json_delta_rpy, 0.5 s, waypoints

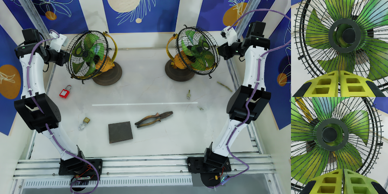R 492 -377 273, 64 40 -65, 54 -84 2, 0. L 474 366 269, 63 -32 -71, -47 -88 -2, 0. Camera -178 -13 962, 51 0 -86, -2 -100 -2

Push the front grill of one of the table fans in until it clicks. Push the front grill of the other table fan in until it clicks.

{"right": {"position": {"x": 0.5, "y": 8.6, "z": 1.4}, "rotation": {"roll": 1.4, "pitch": -0.1, "yaw": 2.0}}, "left": {"position": {"x": -0.3, "y": -8.2, "z": 3.8}, "rotation": {"roll": -0.9, "pitch": 0.0, "yaw": -1.8}}}
